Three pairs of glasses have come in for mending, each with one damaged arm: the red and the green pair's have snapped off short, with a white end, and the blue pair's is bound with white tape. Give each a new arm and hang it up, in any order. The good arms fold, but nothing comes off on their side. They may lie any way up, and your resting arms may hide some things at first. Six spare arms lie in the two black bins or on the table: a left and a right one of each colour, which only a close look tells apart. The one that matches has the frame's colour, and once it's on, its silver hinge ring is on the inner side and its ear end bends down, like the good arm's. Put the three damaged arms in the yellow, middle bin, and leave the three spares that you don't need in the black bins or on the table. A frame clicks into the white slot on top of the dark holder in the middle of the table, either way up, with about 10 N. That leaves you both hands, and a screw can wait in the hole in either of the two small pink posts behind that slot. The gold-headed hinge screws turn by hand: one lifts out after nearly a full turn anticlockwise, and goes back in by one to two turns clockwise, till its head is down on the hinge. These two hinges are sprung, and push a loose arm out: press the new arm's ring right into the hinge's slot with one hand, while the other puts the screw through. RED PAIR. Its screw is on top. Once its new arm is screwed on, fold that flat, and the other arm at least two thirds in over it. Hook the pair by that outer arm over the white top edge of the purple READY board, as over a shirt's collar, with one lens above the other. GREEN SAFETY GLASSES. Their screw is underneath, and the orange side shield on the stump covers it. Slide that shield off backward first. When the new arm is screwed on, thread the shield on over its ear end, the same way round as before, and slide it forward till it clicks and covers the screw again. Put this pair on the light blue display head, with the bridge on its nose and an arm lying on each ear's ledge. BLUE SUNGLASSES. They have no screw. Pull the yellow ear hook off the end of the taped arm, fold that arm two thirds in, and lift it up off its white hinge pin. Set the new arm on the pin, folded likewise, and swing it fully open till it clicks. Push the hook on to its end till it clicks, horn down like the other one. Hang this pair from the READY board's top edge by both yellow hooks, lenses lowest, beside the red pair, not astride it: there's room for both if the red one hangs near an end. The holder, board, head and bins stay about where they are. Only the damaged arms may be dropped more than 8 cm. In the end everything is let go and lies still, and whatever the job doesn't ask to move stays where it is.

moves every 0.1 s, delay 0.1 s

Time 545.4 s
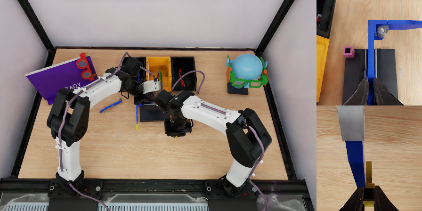C560 R521725343500600494600500506011 L500716382565576503505500400007

R496499505504501500490 L475548482488497517500
R497499505503501500490 L475548482488497517500
R498499504 L475548482488497517500
R498499503 L475548482488497517500
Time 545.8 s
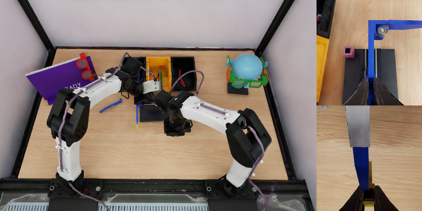C560 R520725344500600497600500506011 L500716382565576503505500400007

R499499502 L475548482488497517500
R499498501 L475548482488497517500
R499499501 L475548482488497517500
R499499501 L475548482488497517500
R499499500 L475548482488497517500
R499499501 L475548482488497517500
R499499501 L475548482488497517500
R499499500 L475548482488497517500
R499499500 L475548482488497517500
R499499501 L475548482488497517500
L475548482488497517500
R499499500 L475548482488497517500
R499499500 L475548482488497517500
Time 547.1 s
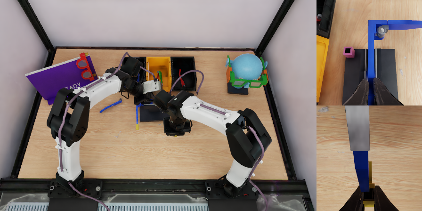C560 R520725345501600498600500505011 L500716382565576503505500400007

L475548482488497517500
L475548482488497517500
R511501498 L479540486490497514500
R524503497 L483532489492498511500
R540506493509500501490 L488524492494498508500
R554511489517500500490 L492516495496499506500
R555514501532500501490 L495508498498499503500
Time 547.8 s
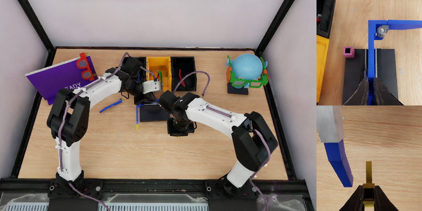C560 R526725343499600502600501505011 L500716382565576503505500400007

R547513521545500501490 L499500502500500501500
R533514551554500502490 L499500502500500501515
R523512572559501502490 L499501501500500501515
R509507587555502502490 L499501502500500501512
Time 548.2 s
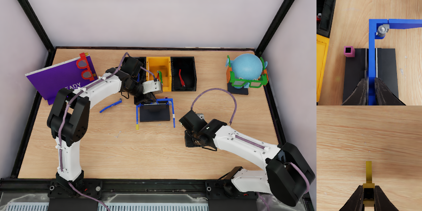C560 R541730344497593537600501507011 L500717382564577503506500400015

R498500593552502502490 L500497501
R491495582543501503490 L491484500
R491496567535501503490 L481473499
R496499545526501503490 L467461498501498497500
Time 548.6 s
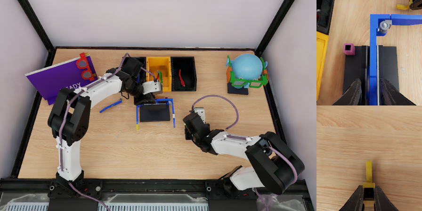C560 R542737363497574567600498507011 L500718382563578503506499400021

R498498528519501503490 L456449497502496495500
R501495516514501503490 L443446499505491490500
R504496509509501502490 L436453495505488487500
R507497504506502501490 L431478491503487485500
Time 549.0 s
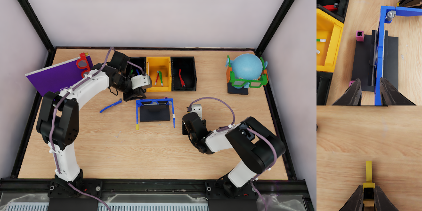C560 R539738372494563577600500507011 L486709384564576510516500401021

R508500502504502500490 L432495495504486483500
R509503500503502499490 L437509498506487482500
R510504499502502498490 L442515501509488482500
R509504498501502498490 L450519505512490483513
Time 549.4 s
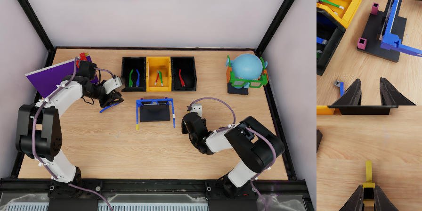C560 R539737373494560580600501507011 L462713381568570521537493407021

R506501500 L454522507514491484513
R502499501 L459529509515492486508
L462538509513493487500
L482533512512497490500
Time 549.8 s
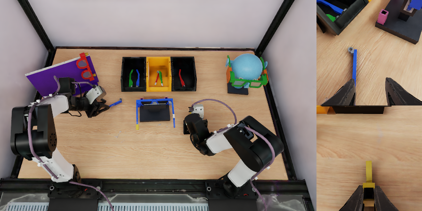C560 R541737373495559581600500506011 L445726381571561535551490414033

L500520516512500493500
R500502499 L509499517513503495500
L510489514512504496500
L506487507508503495500
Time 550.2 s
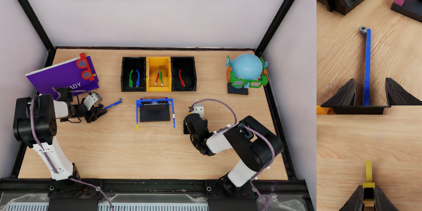C560 R541737373496559581600500506011 L442736383571557541554492416033

L504489503505503496500
L505491500503503495500
L504492499503503496500
L504493500502502496500
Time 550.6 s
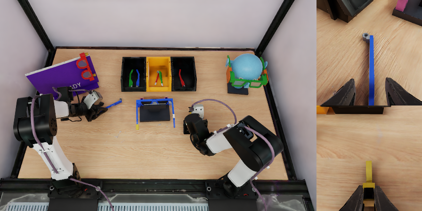C560 R541737373496559581600500506011 L442735385572555542553495416033

L502495500502501497500
L501497500
hold
hold
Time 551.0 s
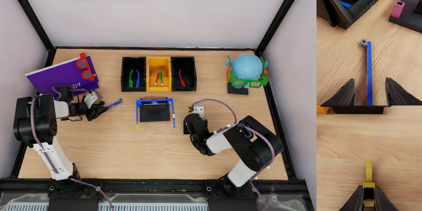C560 R541737373496559581600500506011 L444733385575551542552495414033

L499501498
hold
hold
hold
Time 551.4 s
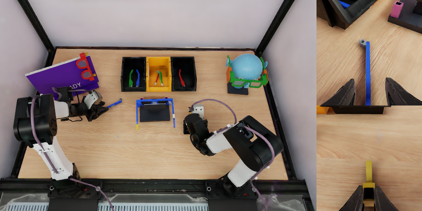C560 R541737373496559581600500506011 L444733385575551542552495414033

hold
R500503499
R500505499
R499508499
R499508499
R498503501
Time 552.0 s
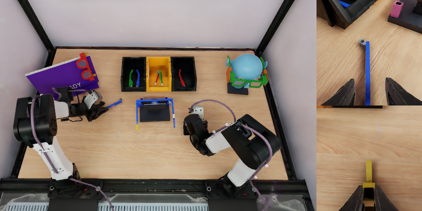C560 R541739372496560580600499505011 L444733384575551542552494415033

R499503499
R500503498
R500503497
R501503497
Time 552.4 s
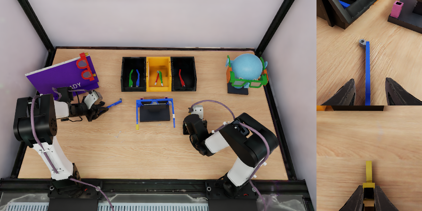C560 R541739373496559581600500505011 L444733384575551542552494415033

R501503497
R501503497
R501503498
R500503498
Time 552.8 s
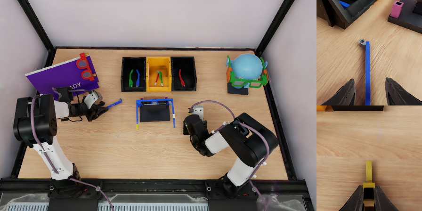C560 R541739373496558581600500505011 L444733385575551542552495415033

R501503498
R500502498
R501503498
R501503498
R501503498
R501503498
R501502498
R501502499
R501502499
R501502498
R501502498
R501502498
R501502499
R501502499
R501502499
R501502498
R500501499499499499514 L508506507500499501500
L515511514500498502500
L519514517
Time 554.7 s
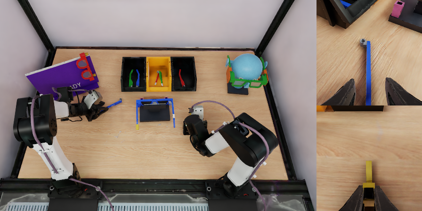C560 R541740372496559581600499505017 L444733385574552543552495415033

R497497501501499501490 L520518517
R497497501501499501504 L516519517
R497497501501499501506 L514517518
R499497501501499501508 L510510516502498500500
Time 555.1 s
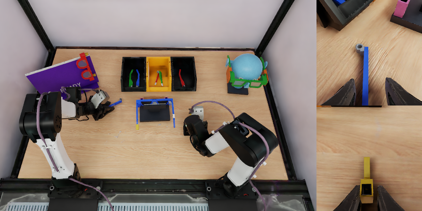C560 R542740372497560580600499505022 L450738387573554542553494415033

R498497501 L507505514503498500500
R498490491 L502503512
R498483481 L501503510
R498473475499500501500 L501504508
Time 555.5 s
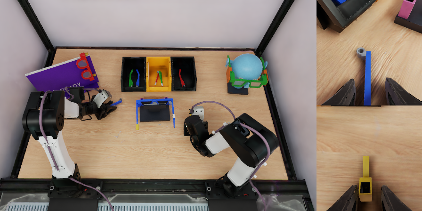C560 R542740370497561579600498506026 L452739389573553543554495416033

R495463478500501501500 L502504507
R490445491495503502500 L502503506
R488434501489505500500 L501503505
R481424510481505499500 L500503503499500500466
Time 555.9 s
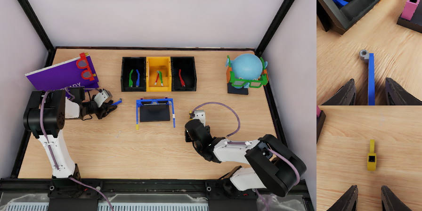C560 R540731362494566575600499510026 L452739391573552545554497416033

R477424508473504498500 L499503501499500500466
R476439500462503496500 L500502498498500500481
R475452494454502494500 L500502497498500500495
R473474491447502494500 L500502497498500500495
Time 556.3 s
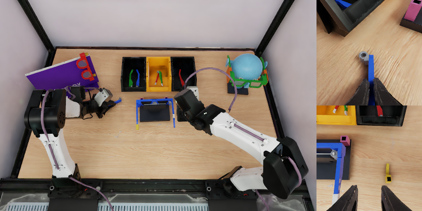C560 R529706368494581558600502509026 L452739392573552545554497416005

R471490488442502494500 L500502497498500500495
R479512485452502495500 L500502497
R488524483464502496500 L500502497
R500517481480502498500 L500502497
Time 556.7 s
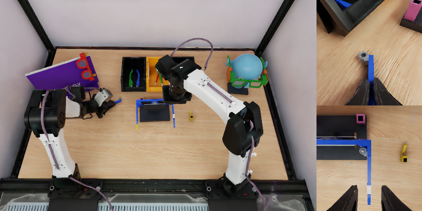C560 R518705370499599512600500508026 L452739392573552545554497416005

R500500491493502501500 L500502497
R497491504501502503500 L500502497
R496490509505502503500 L500502497
R496490511506502503500 L500502497
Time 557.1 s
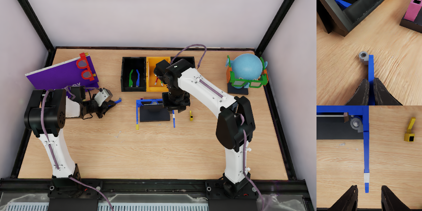C560 R519709363503600495600498508026 L452739392573552545554497416006

R495490513506502503500 L500502497
R495491513506502503500 L500502497
R496492512506501503500 L500502497
R497496508504501502500 L500502497
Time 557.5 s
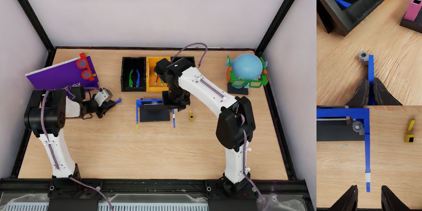C560 R519708364501600496600499506026 L452739392573552545554497416006

R498498505503500501500 L500502497
R499498504 L500502497
R499498503 L500502497
R500498502 L500502497
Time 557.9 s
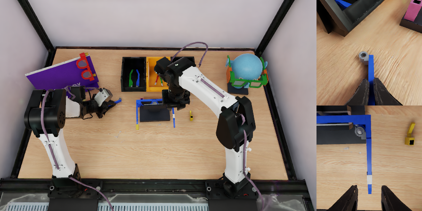C560 R518707365500600498600500506026 L452739392573552545554497416006

R500498501 L500502497
R501498500 L500502497
R501498500 L500502497
L500502497
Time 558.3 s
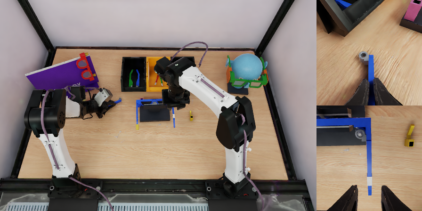C560 R518707366500600499600500506026 L452739392573552545554497416006

L500502497
L500502497
L500502498
L500501498
